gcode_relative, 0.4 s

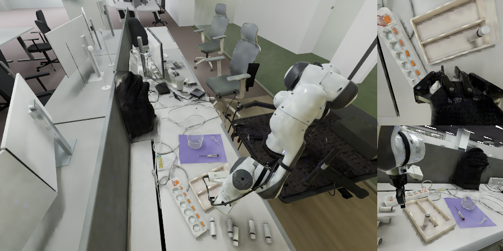R 511 257 82, 3 -19 -98, -99 15 -6, 40. Camera 746 550 931, -18 -71 -68, -97 25 -1

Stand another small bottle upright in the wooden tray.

G91 G1 X31.0 Y21.4 Z-9.2 A15.3 B-1.7 C-2.9 S40.2
